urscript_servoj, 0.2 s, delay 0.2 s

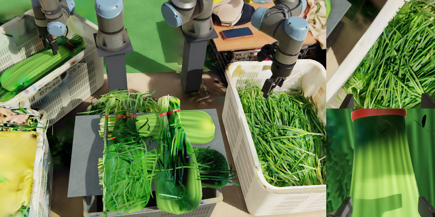R joints -194 -131 -145 9 91 138, -207 -515 256, 1 -2 -100, 88 47 0, 87. L joints -63 -105 -112 -52 89 -182, 532 324 497, 0 0 -100, -47 88 0, 88. Camera 1280 -354 1481, -61 19 -77, 27 96 3
servoj([-3.3862, -2.2779, -2.5356, 0.1484, 1.5963, 2.4107]) # right
rq_move(2) # right
servoj([-1.1051, -1.8338, -1.9544, -0.9008, 1.5583, -3.1738]) # left
rq_move(0) # left

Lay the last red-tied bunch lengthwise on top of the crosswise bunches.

servoj([-3.3835, -2.3569, -2.5168, 0.2109, 1.6022, 2.4116]) # right
rq_move(1) # right
rq_move(1) # left
